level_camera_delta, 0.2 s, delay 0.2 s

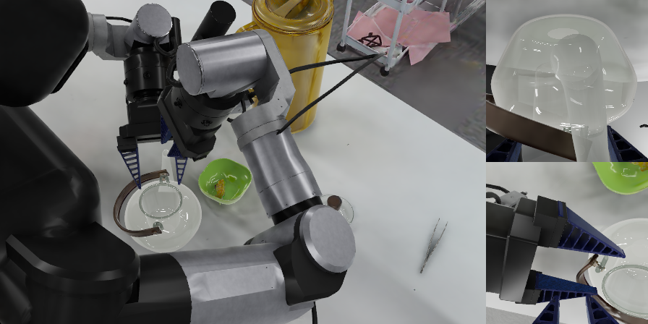R -124 771 659, -33 90 30, 46 43 -78, 23. L -147 849 643, 12 50 -86, 99 -1 14, 67. Camera 946, 0 78 63, 100 0 0

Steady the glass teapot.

R466524483464509480499 L500500500500500500499
